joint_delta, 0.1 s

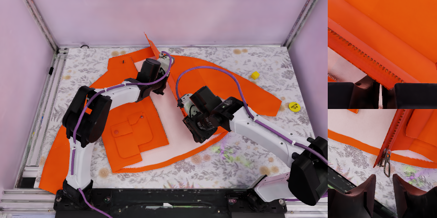R joints 41 80 60 -48 -6 -2, 205 -105 128, 22 33 -92, 70 -71 -8, 28. L joints -31 121 80 2 2 2, 470 24 68, 65 -43 -62, -55 -84 1, 0. Camera -173 0 971, 50 2 -86, 1 -100 -2

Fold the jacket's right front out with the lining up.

R503487509476501503501 L496505507488495497500
